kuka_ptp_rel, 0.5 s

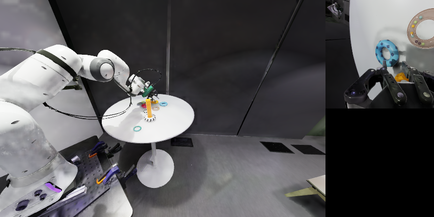R joints 19 57 7 -70 -64 138 7, 810 248 79, 59 -34 -73, -64 36 -68, 37. Camera 192 -485 498, 61 63 -49, 72 -70 -1

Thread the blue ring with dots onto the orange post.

PTP_REL {A1 0.28, A2 0.08, A3 -0.26, A4 0.19, A5 0.57, A6 -0.23, A7 -0.09}
GRIP(36.0)
